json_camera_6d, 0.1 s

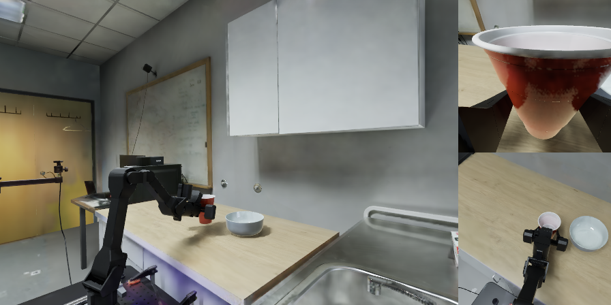R -113 278 1091, 46 25 85, 88 -1 -47, 73. Camera 378, -1 -100 -2
{"arm": {"position": [-0.113, 0.278, 1.091], "rotation": [0.115, -0.967, 0.226, 0.881, -0.006, -0.473], "gripper": 0.073}}

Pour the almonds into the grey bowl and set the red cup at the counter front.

{"arm": {"position": [-0.107, 0.274, 1.096], "rotation": [0.163, -0.967, 0.197, 0.868, 0.046, -0.494], "gripper": 0.071}}
